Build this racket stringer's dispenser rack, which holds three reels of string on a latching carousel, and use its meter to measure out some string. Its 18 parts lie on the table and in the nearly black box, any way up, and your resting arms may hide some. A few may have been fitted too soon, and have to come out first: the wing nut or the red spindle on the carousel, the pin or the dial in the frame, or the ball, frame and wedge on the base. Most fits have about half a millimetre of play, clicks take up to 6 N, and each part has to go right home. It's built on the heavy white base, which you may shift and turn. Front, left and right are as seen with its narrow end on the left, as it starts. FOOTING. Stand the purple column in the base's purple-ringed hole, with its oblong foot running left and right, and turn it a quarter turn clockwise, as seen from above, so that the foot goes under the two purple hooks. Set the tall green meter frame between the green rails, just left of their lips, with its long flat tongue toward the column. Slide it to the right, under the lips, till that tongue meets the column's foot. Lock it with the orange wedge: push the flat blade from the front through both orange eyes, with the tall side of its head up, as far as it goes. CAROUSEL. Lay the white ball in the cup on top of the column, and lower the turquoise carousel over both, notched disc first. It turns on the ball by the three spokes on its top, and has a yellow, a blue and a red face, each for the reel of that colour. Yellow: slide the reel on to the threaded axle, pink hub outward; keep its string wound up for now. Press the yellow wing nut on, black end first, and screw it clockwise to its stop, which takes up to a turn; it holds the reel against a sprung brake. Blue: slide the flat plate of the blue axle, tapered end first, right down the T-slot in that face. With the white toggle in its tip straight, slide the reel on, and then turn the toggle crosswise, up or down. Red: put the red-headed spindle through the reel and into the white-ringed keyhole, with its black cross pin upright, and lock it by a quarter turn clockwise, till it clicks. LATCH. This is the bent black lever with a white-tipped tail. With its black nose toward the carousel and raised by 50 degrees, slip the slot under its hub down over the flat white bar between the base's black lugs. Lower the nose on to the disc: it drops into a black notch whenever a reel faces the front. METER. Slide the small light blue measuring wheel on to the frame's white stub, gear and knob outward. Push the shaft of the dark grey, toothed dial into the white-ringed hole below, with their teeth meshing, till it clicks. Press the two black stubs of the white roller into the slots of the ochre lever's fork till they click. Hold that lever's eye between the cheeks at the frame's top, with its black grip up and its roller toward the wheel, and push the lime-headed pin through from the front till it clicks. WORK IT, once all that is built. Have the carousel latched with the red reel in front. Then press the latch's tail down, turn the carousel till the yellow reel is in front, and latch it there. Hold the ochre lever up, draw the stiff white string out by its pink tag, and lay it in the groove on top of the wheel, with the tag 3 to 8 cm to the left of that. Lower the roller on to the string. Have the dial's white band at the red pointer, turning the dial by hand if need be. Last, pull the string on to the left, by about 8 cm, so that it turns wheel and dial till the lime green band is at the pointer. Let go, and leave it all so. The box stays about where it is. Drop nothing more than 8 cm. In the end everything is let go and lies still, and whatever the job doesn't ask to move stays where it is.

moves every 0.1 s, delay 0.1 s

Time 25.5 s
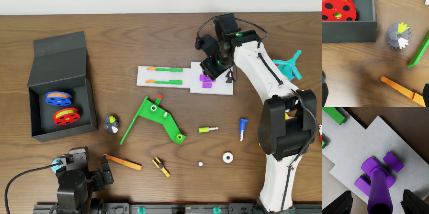C570 R538707358483597519576501564050 L445697281492566575599495515092

R501511501
R501508500
R502505500
R502503500
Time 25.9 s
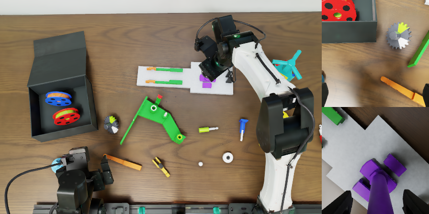C570 R538710359483597519577501564050 L445697281492566575599495515092

R502502500
R502502500
R502502500
R502501500
hold
R501501500500500499460
R501501500500500499460
R501501500500500500471
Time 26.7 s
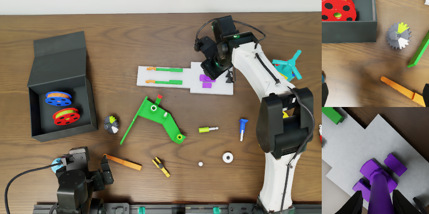C570 R538710359483597519577501564025 L445697281492566575599495515092

R501500500500500500480
R500500500500500500480
R501500500500500500480
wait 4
R500494501502508500490
R499488502503515501490
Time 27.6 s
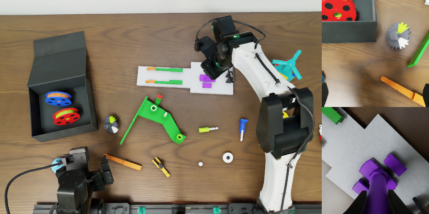C570 R538710359483597519577501564020 L445697281492566575599495515092

R500488502503522500490
R500488502503525500490
R500488502503527500490
R501488502503528500490
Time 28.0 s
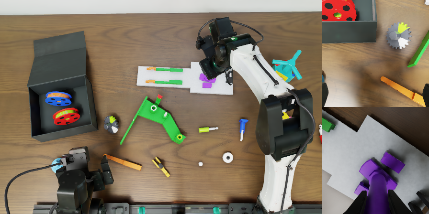C570 R538710359487597522586501551020 L445697281492566575599495515092

R499487507504528501490
R498486513505528502490
R498486512505529502490
R498486512505529502490
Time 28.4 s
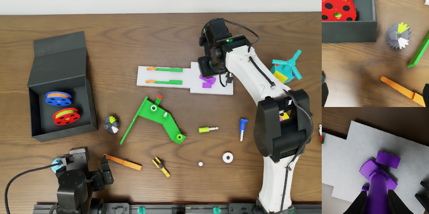C570 R538710359494597525597500524020 L445697281492566575599495515092

R498486512505529502490
R498486512505529502490
R498486511505528502490
R498486512505530502490
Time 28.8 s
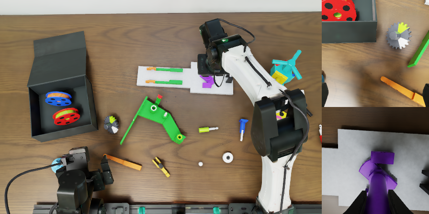C570 R538710359501597525600499500020 L445697281492566575599495515092

R498486512505534503490
R497486511506536504490
R497486511507537504490
R496486510506533503490
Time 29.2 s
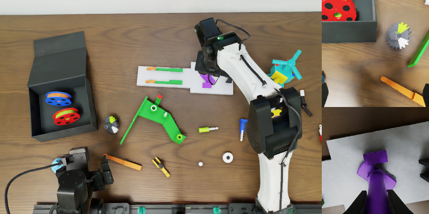C570 R539711359508597523596498473020 L445697281492566575599495515092

R496486511506531503490
R496486511506530503490
R496487510506529502490
R496487510506529502490
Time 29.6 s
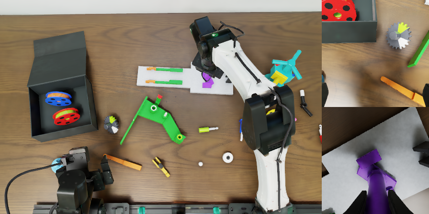C570 R539711359515597520584498446020 L445697281492566575599495515092

R496485511507528502490
R495484512508529503490
R496487510507522502490
R497489508507515501490
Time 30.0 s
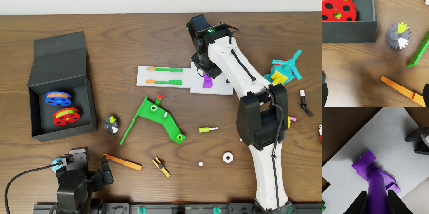C570 R539711359519597515568498427020 L445697281492566575599495515092

R498492506505508500490
R498494504504505499490
R499496503503504499490
R499498501502503499490
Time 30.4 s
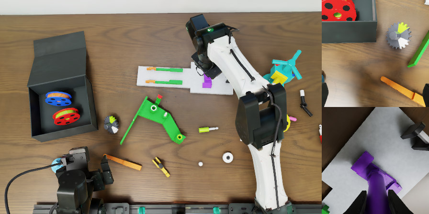C570 R539711359520597514563499422020 L445697281492566575599495515092

R500499500502503498490
R500499500501503498490
R500499500501503498490
R500499500501503499490
R499499500501503499490
R500499500501506499490
R500499500501509499490
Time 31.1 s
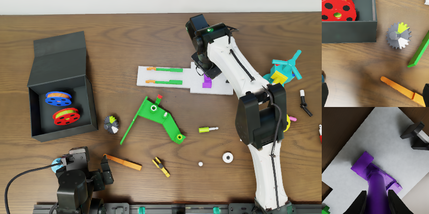C570 R539711359520597515562499422020 L445697281492566575599495515092

R499499501501512499490
R499499501501514499490
R499499502501511500490
R499499502502508500490
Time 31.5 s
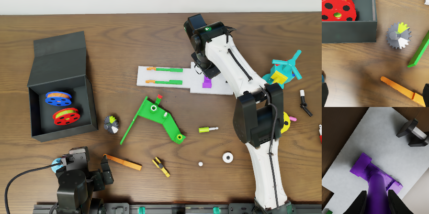C570 R539711359523596513555498416020 L445697281492566575599495515092

R499499501502507501490
R499499501502507501490
R499499501502507501490
R499499501501507501490
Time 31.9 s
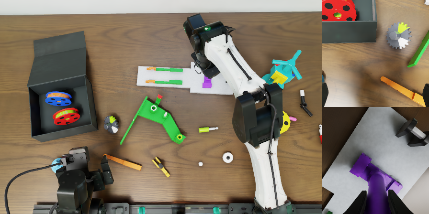C570 R539711359523596513554498416020 L445697281492566575599495515092

R499499501501506501490
R499499501502505501490
R499499501501504501490
hold
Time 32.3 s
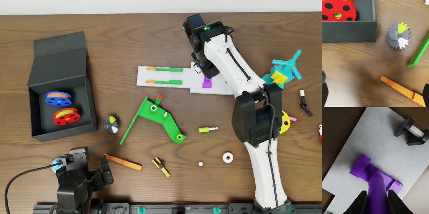C570 R540711359524596512551498414020 L445697281492566575599495515092

R499499501
R499499501
R499499501
R499499501
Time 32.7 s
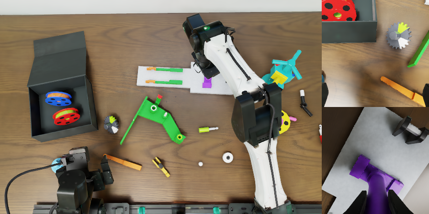C570 R540711359525596512547499412020 L445697281492566575599495515092

R499499501
R499499501
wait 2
R501498500
R503498499500499499490
R503498499499499499514
R503498498499499499514
R502498500500499499512
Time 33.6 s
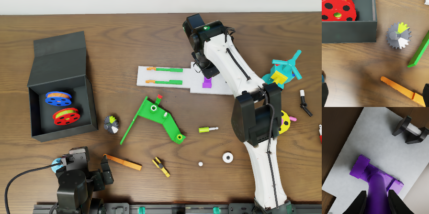C570 R539711359524596512547499412027 L445697281492566575599495515092

R503498500500498498500
R504498500500497498500
R504497500500496497500
R502498500500497498500
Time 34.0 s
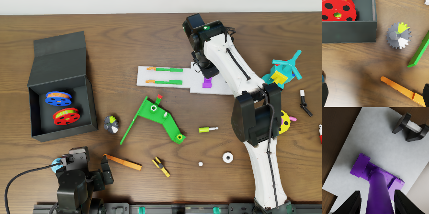C570 R539711358524597511545500411033 L445697281492566575599495515092

R501499500
R500499501
hold
R500499501
hold
R498490497500499499500 L500501498497501502460
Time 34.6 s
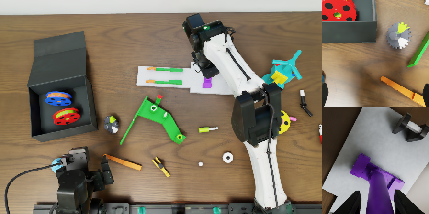C570 R539711358524596511546499411033 L445697281492566575599495515092

R496480494499500499500 L499503497494503505460
R495467495499499501500 L499500496492504506469
R496459498501498502500 L499496497493505507487
R497465500501497502500 L499491498496505507494
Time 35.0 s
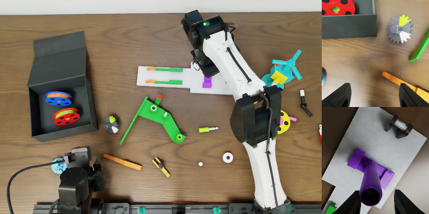C570 R539703356525596509547496412033 L445698280492570571599498513044

R507471496500495504500 L500489499496506507500
R517474492499493505500 L500488500496507508500
R525470486498491505500 L500487500495508508500
R526464489500493505500 L500489500496507507500
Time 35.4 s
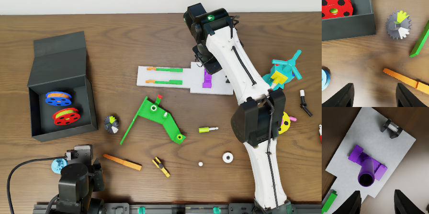C570 R540696354523597508552494415033 L445696280492573567600504507040

R526458489503489507500 L502486501496509509500
R525460485504484508500 L503483502495511510500
R523464484503484508500 L502482503495511510500
R524464479504482507500 L501481505495512512500
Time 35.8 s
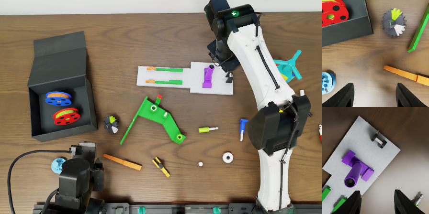C570 R549687352517598511560498420033 L446693280493577564599511497040

R524467476504480507500 L503480506494514513500
R520473476503482506500 L503482506495513512500
R520473474505481505500 L503482507495514512500
R520475470506479505500 L504481508495515513500
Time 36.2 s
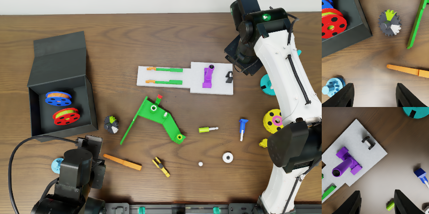C570 R556679347511598515571503429033 L448689281493580560597519485040

R517479472505482504500 L504483508496513511500
R517477470507480504500 L506483510495515512500
R515480467508477503500 L507482512494516513500
R516482460509475503500 L510480517493519514500
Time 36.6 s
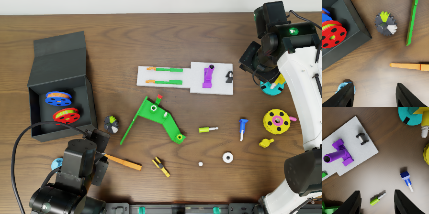C570 R563673338504597523583509445033 L450684284493583555591528469040

R515482459512473502500 L511481519493519514500
R513486459513472500500 L513483519493520514500
R512490459512472499500 L514484520494521513500
R511496458512472497500 L514487520494521514500
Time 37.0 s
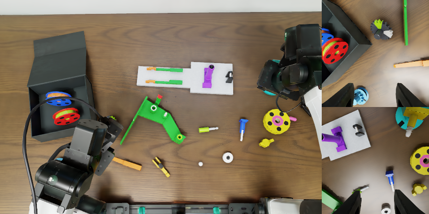C570 R570668326497594534593515467033 L454679290492587548579535449040

R511501458512473496500 L515488520493521514500
R508505458512474495500 L517491521492522514500
R506508460513474494500 L517492522492522514500
R503513464513475493500 L519494522493522514500
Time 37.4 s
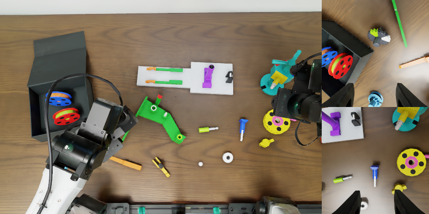C570 R576668313494590544599511490033 L459677297490591540561537430040

R501516468513476492500 L520496522493522514500
R498522477511478493500 L521499522493522514500
R497526485509481494500 L521500522493522514500
R495520492505486497500 L523502521492522514500
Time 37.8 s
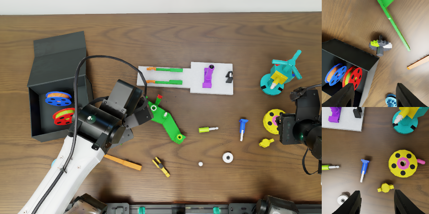C570 R579673304493584554599502510033 L466678304486593533539536415040

R495512494503491499500 L524504521492522514500
R495504497503495501500 L525507521492522513500
R496502497503497502500 L525509520492522513500
R496502498502498502500 L526511518492523513500
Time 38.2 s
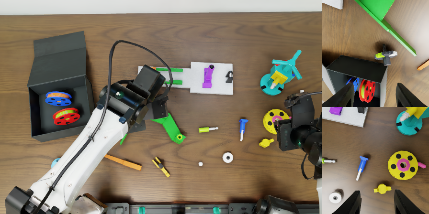C570 R578676303491583555598499518033 L473680310482594529518532407040

R496503498502498502500 L527513518492523513500
R496502498 L527516517491523513500
R497501498 L527518516491522513500
L527521514491523513500
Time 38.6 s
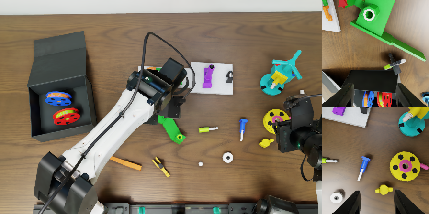C570 R578677302489582556598500520033 L483686317475594523491521403040

L527523513491523513500
L525525511491522512500
L521525510492519510500
L516522508494516509500
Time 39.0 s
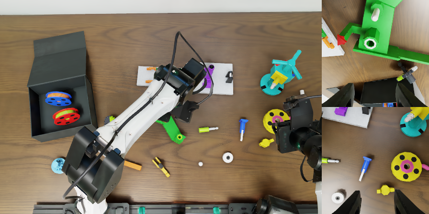C570 R577677302488582556598500520033 L491694320469593519469509405040

L511514506496512506500
L506512506498508504500
L503511507499505503500
L501513507500504502500
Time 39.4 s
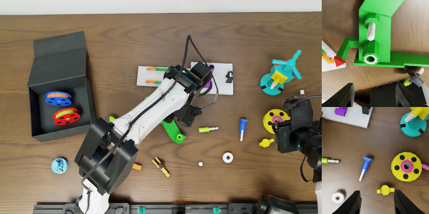C570 R577677302488582556598500520033 L493699321466592517459502409040

L499514506500503502500
L496514504499502503500
L494516500498502504500
L494517500498502504500
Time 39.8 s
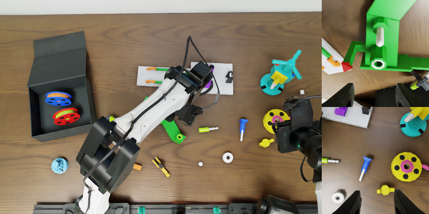C570 R577677302488582556598500520033 L495701323467592520457504410040

L493518500497501504500
L494515500497501504500
L494512500498501503500
L494510500498500503500
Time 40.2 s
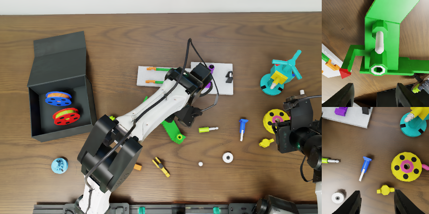C570 R577677302488582556598500520033 L495703323467592520455503411040

L494509500498500503500
L494508500498500503500
L494508500498500503500
L495507500498500503500
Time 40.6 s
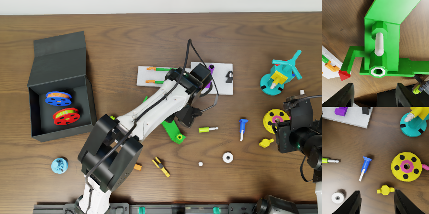C570 R577677302488582556598500520033 L494704323466592519455502411040

L496505500
L498502500
hold
hold
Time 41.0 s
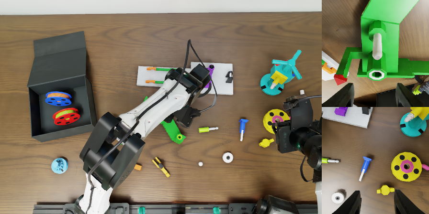C570 R577677302488582556598500520033 L493706324464592518455500411040

hold
L498503501
L497506501
L495508501
L496508501
L496507501499501500500
L496507501
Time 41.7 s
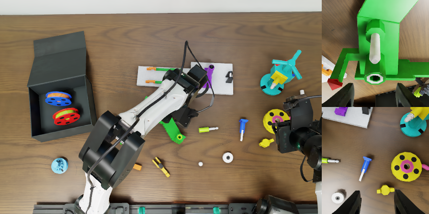C570 R577677302488582556598500520033 L492708324464592518455500411040

L498505501
L499504500
hold
hold
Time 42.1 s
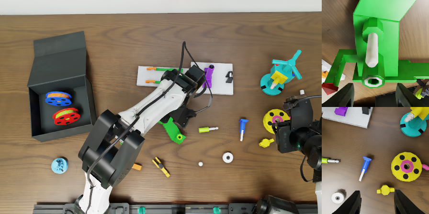C570 R577677302488582556598500520033 L491709324464592517455499411040

L499505501
L497509502
L496511502
L497508500
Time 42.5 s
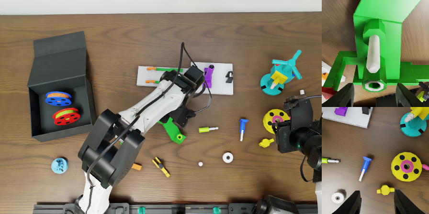C570 R577677302488582556598500520033 L490711325464592518455499411040

L498507500
L499506501
L498508502
L497509501
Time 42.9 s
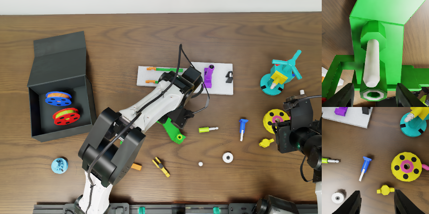C570 R577677302488582556598500520033 L489713325464592518454499411040

L498508500
L499504500
hold
hold
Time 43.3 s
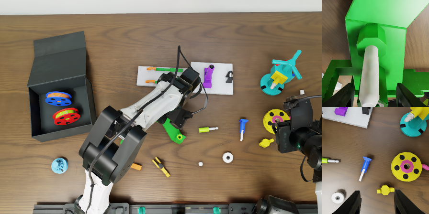C570 R577677302488582556598500520033 L488715325464592517454499411040

hold
L500501500500500499460
L500501500500500499460
L500500499500500500478
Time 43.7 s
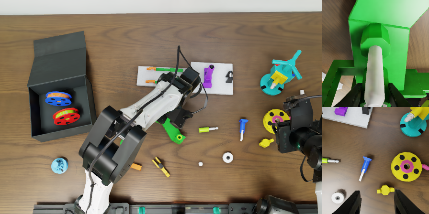C570 R577677302488582556598500520033 L489716325464592518454499411024

L500500499500500500477
L500500499500500500477
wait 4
L503480504502500498490
L507459509505500496490
L519442509507499492490
L533428512511498488490
L528429519516492483490
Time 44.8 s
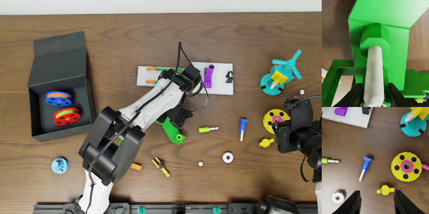C570 R577677302488582556598500520033 L489710325463592515455497411024

L517436523519486481490
L505451517518483482490
L499463513517481484490
L496466514517480483490
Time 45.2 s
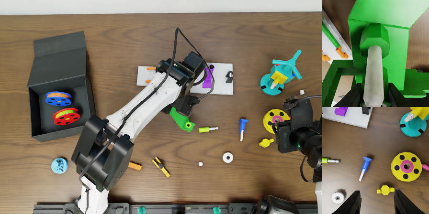C570 R577677302488582556598500520033 L493698330473593524465513407024

L496468512517480483490
L497467514518481482490
L498465514518481481490
L498466514518481482490
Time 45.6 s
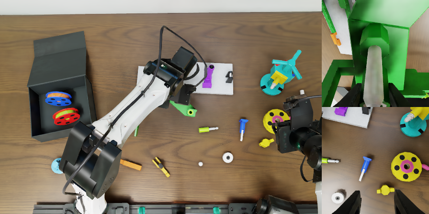C570 R577677302488582556598500520033 L491695334480592533485531406024

L498469515517481482490
L497471515517481482490
L496472515517481482490
L496471515517481481490
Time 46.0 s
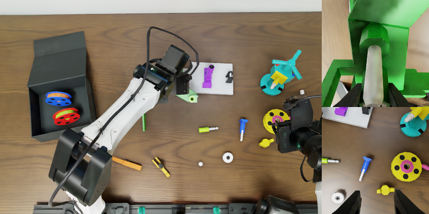C570 R577677302488582556598500520033 L489693338485590542503543410024

L497470515518482481490
L498468515518482480490
L498467514517482479490
L499466515517482478490
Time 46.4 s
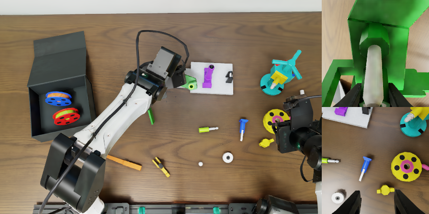C570 R577677302488582556598500520033 L488692343490584553527553420024

L499465515518483477490
L500466514518483477490
L501467513517484476490
L501468514517484476490
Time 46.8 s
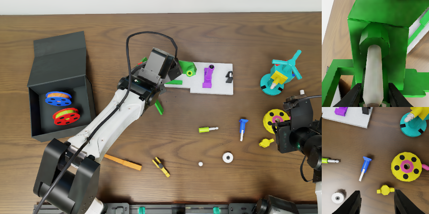C570 R577677302488582556598500520033 L486690347494577563548557434024

L501468514517485475490
L501468513517485475490
L502468513517486475490
L503469513517486474490
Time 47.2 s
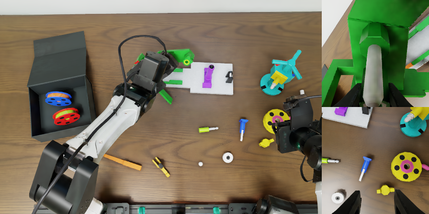C570 R577677302488582556598500520033 L486690350498569572567555449024

L502469513517486474490
L501470511517487473490
L501470511517487473490
L501471510517488473490
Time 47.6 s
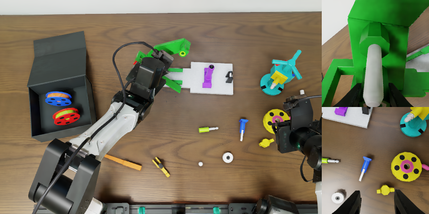C570 R577677302488582556598500520033 L486691354502559581582545465024

L501472509517488473490
L502478508516489473490
L502484506515490473490
L502498505513490473490
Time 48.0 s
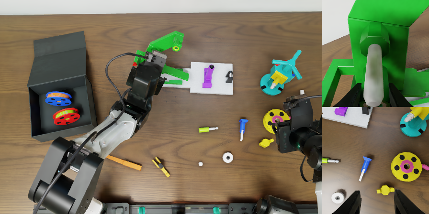C570 R577677302488582556598500520033 L487689355506544590594528479024

L501513503512490474490
L500525499508492479490
L500527497505494484490
L502520498504496488490
